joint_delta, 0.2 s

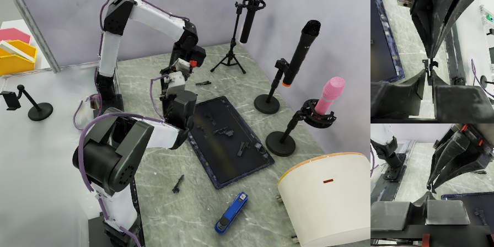R joints 44 99 46 37 -49 -9, 223 83 141, -7 98 -18, 100 6 -6, 1. L joints -14 112 82 -89 57 87, 231 124 127, -44 -76 -48, -84 17 52, 15. Camera 118 -482 741, 19 59 -79, 96 -29 1

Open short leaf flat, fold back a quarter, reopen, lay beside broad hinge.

R499504481541562731499 L501501499510502501485
